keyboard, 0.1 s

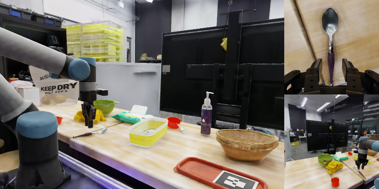R -244 250 856, 0 100 0, 58 0 -81, 34. Camera 308, 0 13 99, 100 -2 0

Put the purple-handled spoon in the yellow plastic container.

-
